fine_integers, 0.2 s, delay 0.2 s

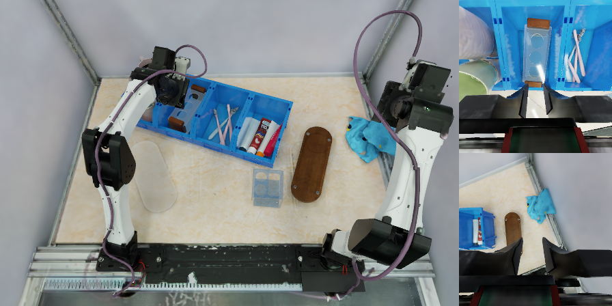R 309 -431 316, 67 -27 -69, -38 -92 0, 47. L 494 176 155, 52 -16 -84, -32 -95 -2, 34. Camera -159 -26 964, 49 2 -87, 0 -100 -3
30896,-43106,31552,27074,-5382,11520,4668,49365,17590,15549,29034,-4950,8705,3362

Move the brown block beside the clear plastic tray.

30894,-43107,31559,27063,-5382,11536,4572,50427,18053,15489,28598,-5241,8741,3498
